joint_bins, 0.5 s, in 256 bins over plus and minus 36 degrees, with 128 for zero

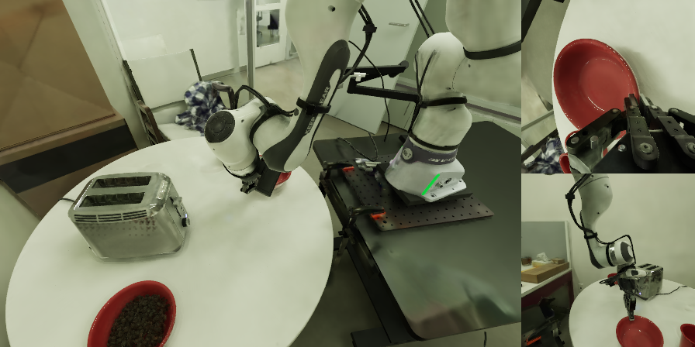R joints 13 33 -17 -126 -25 138 58, 458 -102 62, -29 -39 -87, 54 69 -49, 7. Camera 541 436 584, -12 -74 -66, -99 17 0

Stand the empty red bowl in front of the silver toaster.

127 126 129 127 128 127 128 0
